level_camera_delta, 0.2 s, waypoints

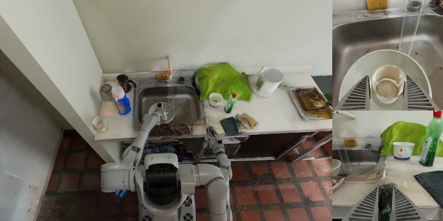R 336 1319 676, -6 37 93, 100 -1 7, 28. L -67 1337 887, 8 74 66, 99 1 -13, 80. Camera 1342, -2 83 56, 100 2 0

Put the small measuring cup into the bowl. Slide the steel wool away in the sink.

R499504491499503500499 L497533512499508499497
